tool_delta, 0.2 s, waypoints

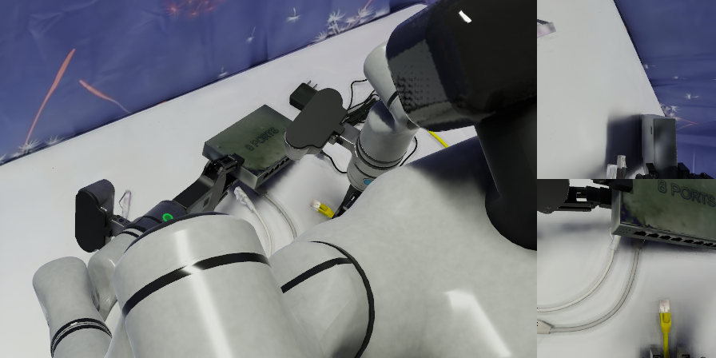R 115 869 442, -9 99 5, 59 1 81, 22. L -52 822 495, 49 42 76, 25 -91 34, 26. Camera 896, 0 86 51, 100 0 0

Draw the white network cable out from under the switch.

R532488475499500501513 L500500500500500500485
